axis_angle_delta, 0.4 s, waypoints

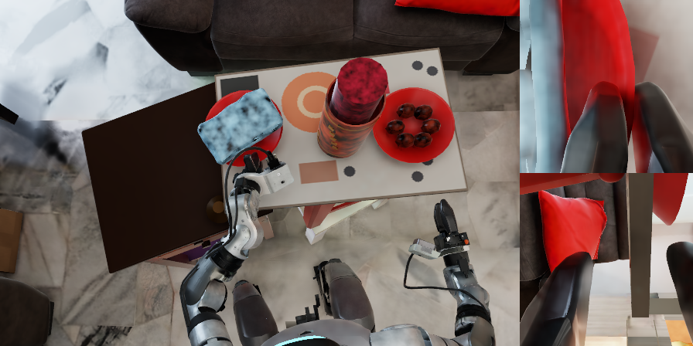R 219 -362 813, 100 -7 -1, 1 0 100, 38. L 411 6 873, 70 -27 -66, -71 -13 -69, 7. Camera 145 0 1852, 23 1 -97, -24 -97 -6

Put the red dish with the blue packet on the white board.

right position: 0.0 0.0 0.1; rotation: 0.97 -0.14 -0.18 0.6; gripper: 3.6
left position: 1.1 -3.0 -0.2; rotation: -0.09 -0.13 -0.99 3.0; gripper: 0.0
